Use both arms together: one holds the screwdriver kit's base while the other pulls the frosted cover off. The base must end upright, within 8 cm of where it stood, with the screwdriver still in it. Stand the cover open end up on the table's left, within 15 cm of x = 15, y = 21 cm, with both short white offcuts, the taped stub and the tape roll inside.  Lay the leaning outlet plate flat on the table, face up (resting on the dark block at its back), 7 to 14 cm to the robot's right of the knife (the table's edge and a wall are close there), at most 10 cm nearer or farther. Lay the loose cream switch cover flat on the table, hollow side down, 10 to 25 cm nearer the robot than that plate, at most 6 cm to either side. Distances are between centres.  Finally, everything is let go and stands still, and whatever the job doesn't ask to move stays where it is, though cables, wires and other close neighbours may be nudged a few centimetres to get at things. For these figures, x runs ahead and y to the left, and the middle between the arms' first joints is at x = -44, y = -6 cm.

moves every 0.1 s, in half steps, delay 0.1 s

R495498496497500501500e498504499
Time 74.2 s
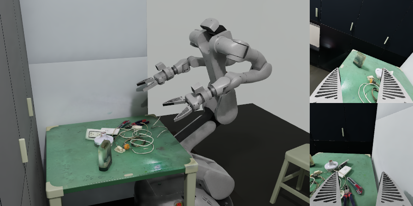C520 R476655760413537469466498594119e635615795 L518652640411534470459467585119e668613708

R481492483490504505500e490518499
R462484463478508509500e476538496
R446476443466510511500e463558496
R432472427457512513500e448574492
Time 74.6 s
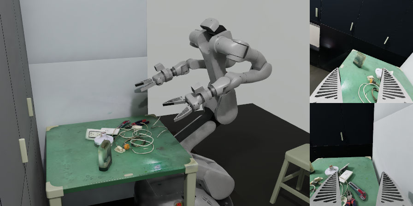C520 R470654754410529469470511595119e631621795 L518652640411534470459467585119e668613708

R426472415452514511500e434584489
R424480403449514505500e420588487
R427494394451514500500e407588486
R432510385453512494500e395586484
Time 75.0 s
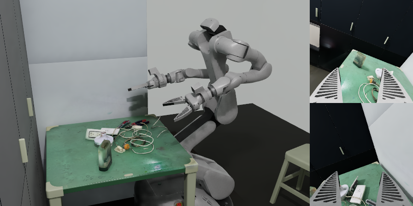C520 R457652736406518471481543588119e617636792 L518652640411534470459467585119e668613708

R440528377458508487500e385580485
R450548376467506480500e379570483
R461564382478506477500e374560483
R469576396487506476500e374548483
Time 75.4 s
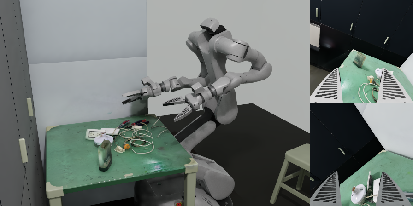C520 R450665711408526471495565576119e596649789 L518652640411534470459467585119e668613708

R474584419496504475500e380536485
R478584443502504475500e390524489
R480578466507506479500e401516491
R482564485510508484500e418510492
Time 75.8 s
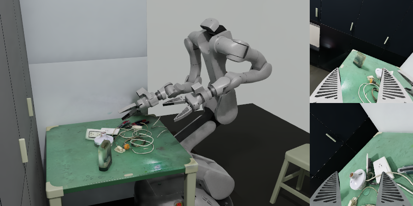C520 R448685698414544474510565576119e576655787 L518652640411534470459467585119e668613708

R482546498508506490500e439504493
R485524501506504496500e463502497
R491508501e482500498
hold
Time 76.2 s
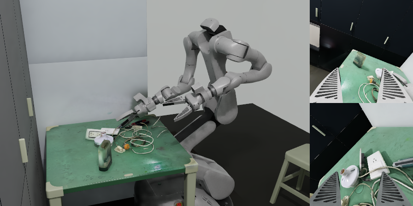C520 R445692698415549479515560578119e567655786 L518652640411534470459467585119e668613708

hold
hold
hold
R494504498500500500460
R488506498500500500460
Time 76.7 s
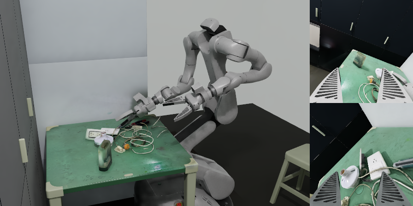C520 R445692698415549479516560578100e567655785 L518652640411534470459467585119e668613708

R482506496498500499460e518500474
R480504497498500499460e525500466
R491516495501498498460
R489514496503500499483
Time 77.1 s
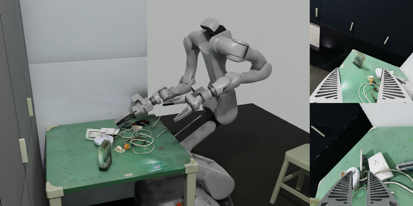C520 R442693696416549478515561578027e568655781 L518652640411534470459467585119e668613708

R479514499e510498472
R471510498e510496465
R465526490
R455532488
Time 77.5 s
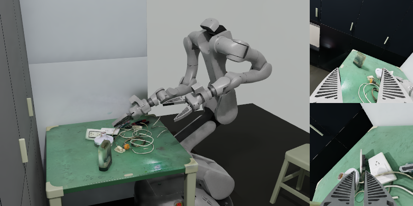C520 R437697695416549479516560578026e568655776 L518652640411534470459467585119e668613708

R462516493
R465510496
R463512496e494494468
R463512496e495494466
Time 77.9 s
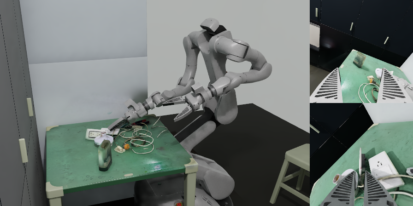C520 R429700695415549479516560578026e564654772 L518652640411534470459467585119e668613708

R482512490
R482508496
R481506500
R481504500
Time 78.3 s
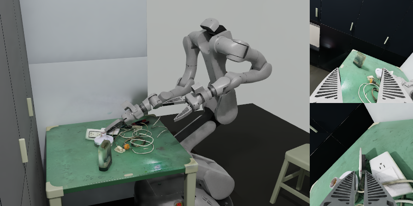C520 R426703693416549479516560579026e563653768 L518652640411534470459467585119e668613708

R483502500
R485502501
R485502501e501496485
R485504501e501496485
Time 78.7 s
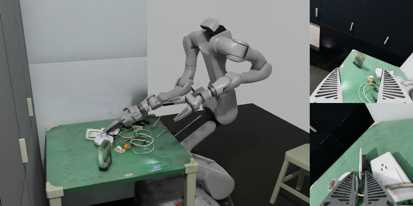C520 R423704692415549479516560578026e561653766 L518652640411534470459467585119e668613708

R491506497
R494504500
R495498502
R497498503500500500474
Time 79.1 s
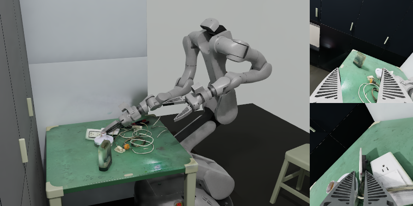C520 R423705692416549479516560578026e561653765 L518652640411534470459467585119e668613708

R497498503500500500474
R496500505500500500493
R497500503500500500493
R499500502500500500493
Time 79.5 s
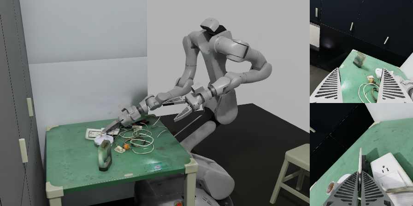C520 R422704692416549479516560578007e560653765 L518652640411534470459467585119e667615707

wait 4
R495482507 L475516491496506499500
R490462511 L452530481493512495500
R488452515 L435532479492516497500e466596397
R493468508 L451514489496512501500e484556412
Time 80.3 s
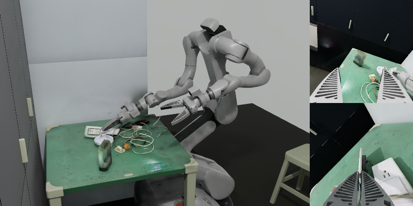C520 R421698694416549479516560578007e560653766 L511657636410535474463471588119e664623700

R497472520496502501493 L453520488492512497500
R501468532492504499493 L445530481493514495500
R504464542491504501493e529504514 L437534475493516495500
R505478527494502500493e527502503 L454518486494512498500
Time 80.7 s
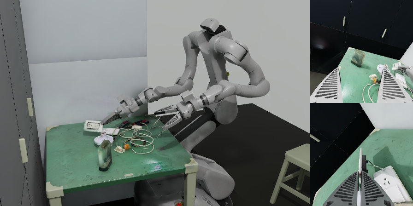C520 R419690700415547479517564575007e562654770 L502663633409537481471476593119e657634684

R520498533488504498493 L454518486494512500500
R528502552481508500493 L445530481492514497500
R532508571477512500493 L437534474491516495500
R525510549485508499493 L458520481492512497500
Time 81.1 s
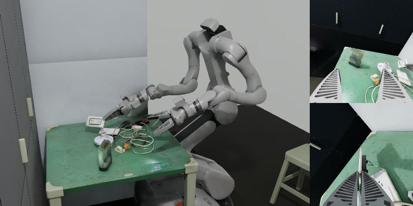C520 R423689709413545477520573566007e570654773 L492669630408538488479480596119e649641672

R526510547485508499493 L459520479492510497500
R526504558481510500493 L449530478493514495500
R532508573477512498493 L437534475491516495500
R524508547485508499493 L456520480492510497500
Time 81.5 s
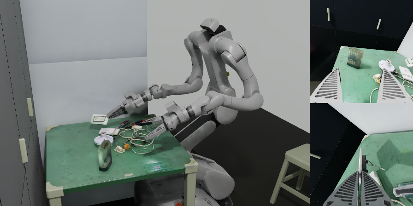C520 R427690720412542477524580555007e579654779 L482675626409541495487485598119e641644660

R525510549485508499493 L458520481494510500500
R528506559481510500493 L448532479492514497500
R534508573479512499493 L440538472491514495500
R524508547485508499493 L459518479492508497500
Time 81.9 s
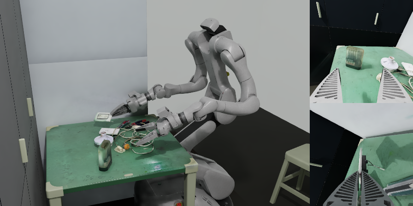C520 R432690731411539477526586543007e587652783 L473681623410543501496489599119e632644650

R523508548485510499493 L459520479494508498500
R526504560478512501493 L450534480494512498500
R532508573477512500493 L443538469492514497500
R525510549486508497493 L461520478494508498500
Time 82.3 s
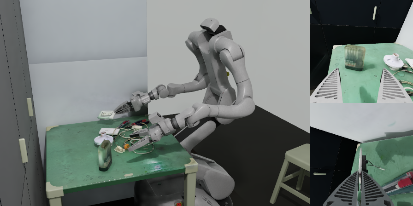C520 R436690742409535478528592529007e595650786 L464688620411545506503493600119e622644642

R526510547486508497493 L462522476494506498500
R526506560481510500493 L452538479492510497500
R532510571479512499493 L444544472492512497500
R525508545485508499493 L461522478496506501500
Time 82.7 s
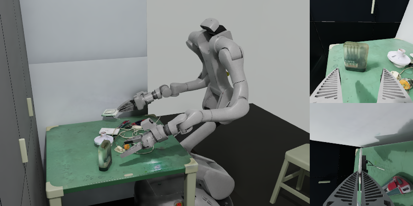C520 R441691753408532480530594515007e601647789 L456696616412547510510496599119e612642636

R520520528490504499493 L462522476496506501500
R516528527492504499493 L457534483494508498500
R515534529494504500493 L457530476494508498500
R514528522494502500493 L462520480496506499500
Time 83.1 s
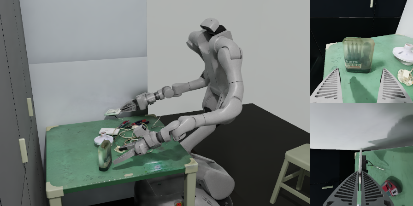C520 R443694759407531481529595509007e605645791 L448702613413548513515499599119e602640632

R509520516494502498493 L474512482
R507522509 L488502492
R504524506 L496500499
R503526503
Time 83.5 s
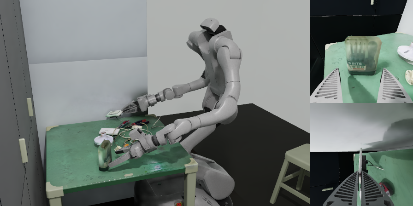C520 R445699762407531481530595506007e605645791 L445704611414549513515500599119e596639630

R501518503
R497512501
R497512501
R497510501
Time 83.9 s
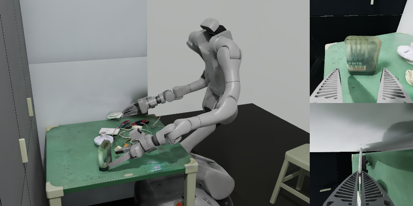C520 R445702762407531481530595506007e605645791 L445704611414549514515500599119e596639630

R497510501
R498510499
R498506499
R500504500
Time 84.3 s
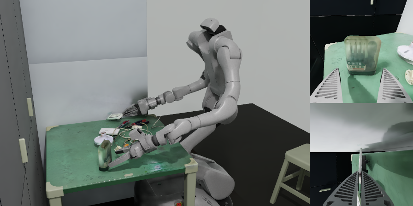C520 R445703763407531481530595506007e604645791 L445704611414549514516500599119e596639630

hold
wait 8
R500502500500500500514
R500502500500500500514
R500502500500500500513
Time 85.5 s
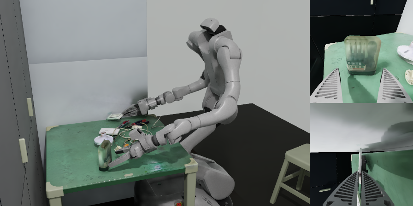C520 R445704763407531481531595506018e604645791 L445704611414549514516500599119e596639630

R498494499
R498494499
R498494499
hold
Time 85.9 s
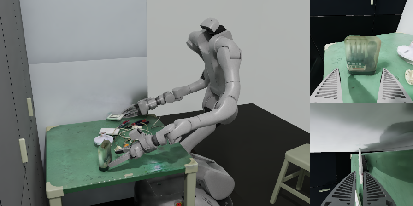C520 R445704763407531481531595506020e604645791 L445704611414549514516500599119e595638630

R500506500 L482516504498502499500
R502514501 L463532510
R518512502 L455528507
R534504506 L457520502
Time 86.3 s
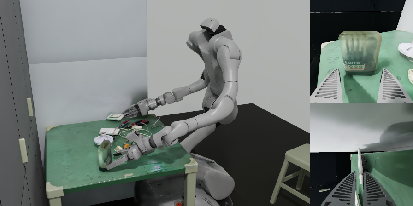C520 R446705763407530481530595506020e605645791 L440710613414550515517501599119e589638631

R546504508 L462518499
R547506506 L464518500
R535492496504496499500 L477508498
R524480485508492503500 L491498497
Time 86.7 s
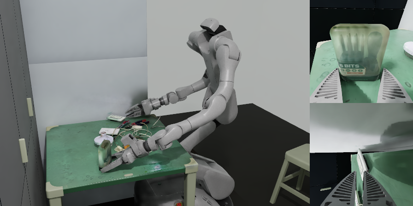C520 R452704765407530481529595507020e610642793 L434713614414549515517501599119e582637631

R527452467514484509500 L499500497500500500491
R532430452521478514500 L499500497500500500491
R528432440524476515506 L499500497500500500483
R521446433524474515506 L501500498500500500483
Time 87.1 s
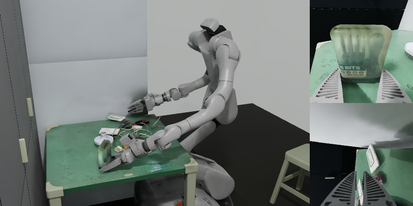C520 R456691756407524472518596523023e613639798 L434713614414549515517501599113e581636631

R509466427524474515511 L501500498500500500491
R501480420526474516509 L501500498500500500491
R492484414526474518514 L501500498500500500491
R488486415524474517511
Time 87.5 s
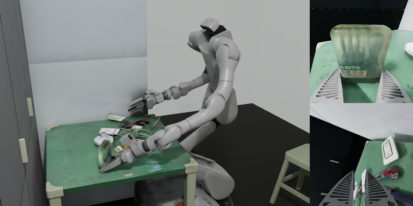C520 R457685742410520460501591542037e610640802 L434713614414549515517501599113e581636631

R486486414524474517515 L502496507500504500490
R486486414526474518511 L504492514500508500490
R486486414526474518515 L507492524500514500490
R488486415526474518510e437522522 L506494530499518502490
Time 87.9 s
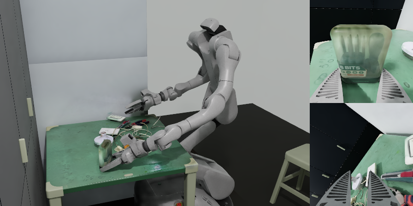C520 R454682725417517448482581556055e600644805 L435713617415549520523500597113e580635630

R488488415526472518514e431522520 L507496528499518502490
R485486416525472519510 L506496530499518502490
R486488414525474519513 L506494530499518502490
R486490412526474518509 L506494530500518500490
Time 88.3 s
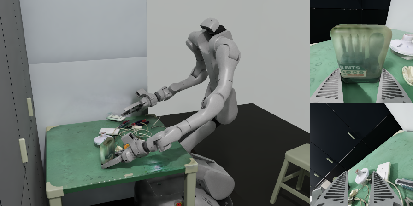C520 R452680708425518436461567564071e587649808 L437713624418549531535500594113e578633629

R487494411526474518510 L503498520500514500490
R487494411525474519506 L502502513499508502490
R488498409525474519506 L500502506
R488498409525474519500 L500502506
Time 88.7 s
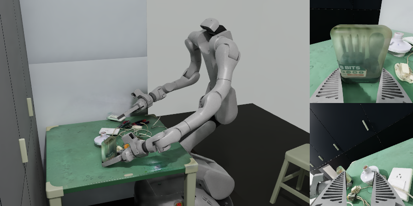C520 R450680690436521427442549565081e572652806 L438713627420548536541501591113e575631628

R489502405525474519500 L500502506
R490504403525474519500 L501502504
R490504403525476519500 L501502504
R488504402525476519500 L501502504
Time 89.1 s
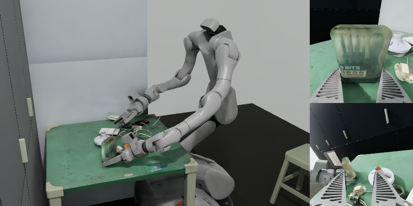C520 R450682671446528420426529560082e556653799 L438713627420548536541501591113e575631628

R489502399525474519500e403490451
R487502400525474519500e402482446
R482498407524476521500
R486498408523476519500
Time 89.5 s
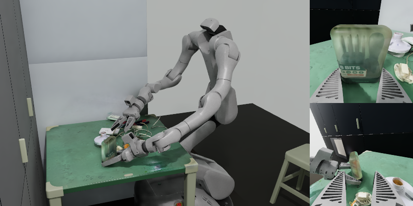C520 R449685652457537417413509549082e540651790 L438713627420548536542501591113e575631628

R490496431516484514500
R489492454509490510500
R500500477505494504500
R501500490
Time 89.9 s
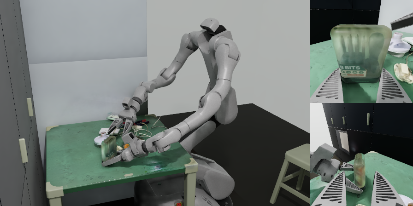C520 R447685642462541417409500542082e531648782 L438713627420548536542501591113e575631628

R506504496
R505506498
R505506498
R503502499
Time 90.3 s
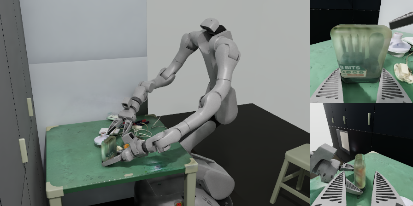C520 R447685642462541417409500542082e530647780 L438713627420548536542501591113e575631628

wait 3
R491510478
R484520461
R480512455
R483504464
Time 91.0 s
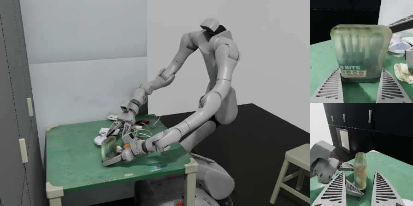C520 R446689637462542417409500542082e529646776 L438713627420548536542501591113e575631628

R487502472
R489504477
R490504480
R491502482
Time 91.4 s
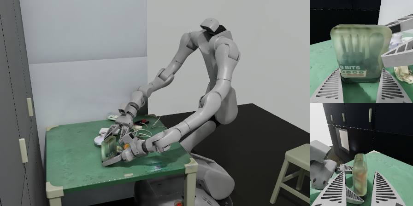C520 R443691632462542417409500542082e528645770 L438713627420548536542501591113e575631628

R495500485
R496500488
R496500488
R496500488
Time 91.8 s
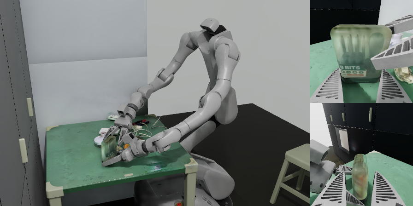C520 R442692630462542417409500542082e527644767 L438713627420548536542501591113e575631628

R494500487
R496498492
R498496495
hold
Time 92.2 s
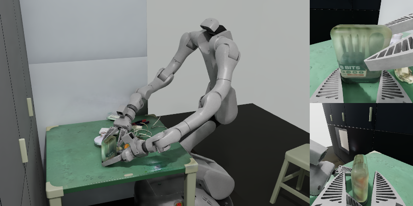C520 R442692629462541417409500542082e527643765 L438713627420548536542501591113e575631628

R501496498498500499491
R500498500498500499491
R500498500499500502483
R499500502500500500483
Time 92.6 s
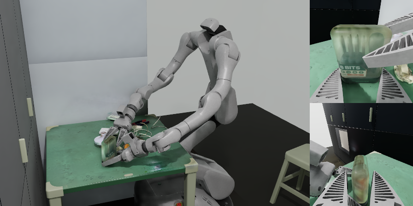C520 R442692628462541417409500541067e527643765 L438713627420548536542501591113e575631628

R499502502500500500483
R500502500500500500483
R500500500500500500483
R500500500500500500483
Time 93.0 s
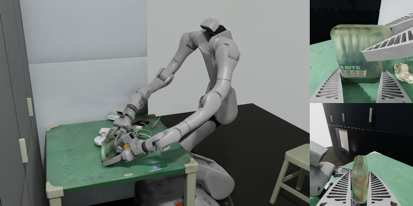C520 R442692628462541417409499541050e527643765 L438713627420548536542501591113e575631628

R500500500500500500491
R500500500500500500491
R500500500500500500491
hold
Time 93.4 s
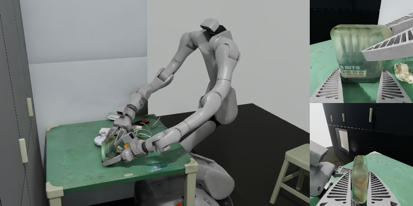C520 R442692628462541417409499541050e527643765 L438713627420548536542501591113e575631628

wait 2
R500490500
R500478500
R500454500
R499434497
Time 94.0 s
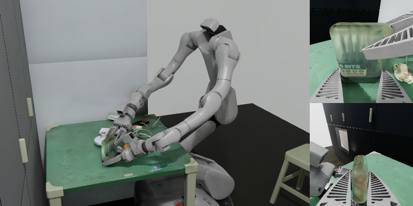C520 R442688629462541417409499541050e526643766 L438713628420548537542501591113e575631628

R496416499 L499500496
R496404501 L499500496
R496394501
R493396502
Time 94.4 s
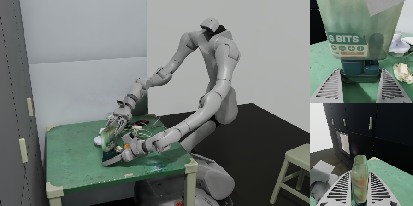C520 R443671628462541417409500541049e523642768 L438713628420548537542501591113e575631628

R494434500
R494474500
R495494502
R495494502
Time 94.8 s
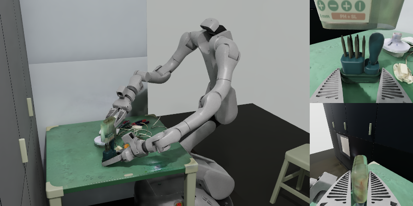C520 R443664628462541417409499541049e521640767 L438713628420548537542501591113e575631628

R495494502
R493496502
R496496501
R496496501
hold
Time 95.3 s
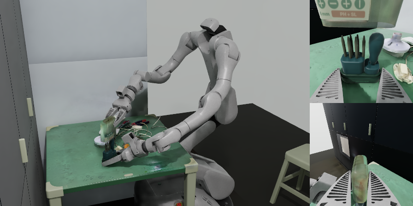C520 R442663628462541417409499541049e521640767 L438713628420548537542501591113e575631628

hold
hold
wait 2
L499500497500500500514
L499500497500500500508
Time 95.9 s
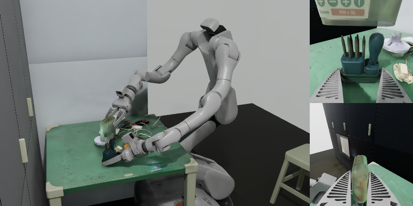C520 R442663628462541417409499541049e521640767 L438713628420548536542501591113e575631628

L501500498500500500507
L499500496
L499500496
L499500496
R505500515496502494490 L507494492
R510498527491504488490 L517488487
